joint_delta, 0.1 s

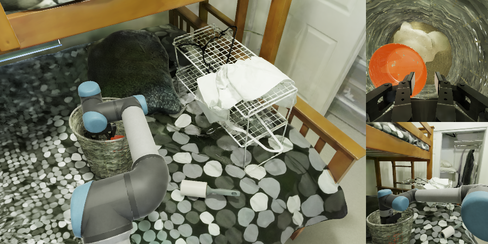R joints -142 -30 41 -99 -89 178, 576 629 128, -6 -1 -100, -64 77 3, 33. Camera -29 44 1106, 63 23 -74, 34 -94 0

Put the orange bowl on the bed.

R500503510483502496501
